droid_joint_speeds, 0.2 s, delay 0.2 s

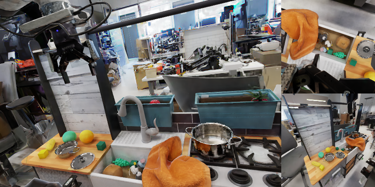R joints 8 15 -7 -115 -10 124 -13, 565 -19 344, -11 -16 -98, -36 93 -11, 88. Camera 188 -399 428, 85 42 -31, 38 -91 -18

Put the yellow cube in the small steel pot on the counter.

[0.42, 0.71, 0.14, 0.37, 0.15, 0.49, 0.45, 0.00]
